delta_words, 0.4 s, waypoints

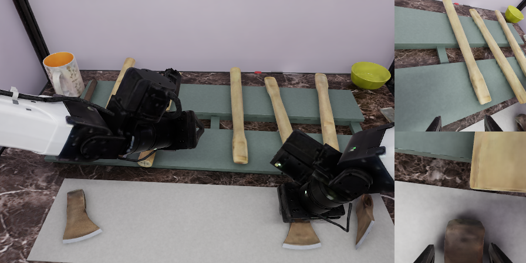R 201 540 320, -4 94 33, 100 2 7, 58. L -18 413 427, 51 56 65, 86 -38 -34, 43. Camera 562, -1 70 71, 100 1 0

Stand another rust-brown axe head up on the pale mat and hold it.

R right 2 down 2 away 1 tipright 1 open 1 L up 2 tipaway 0 open 1
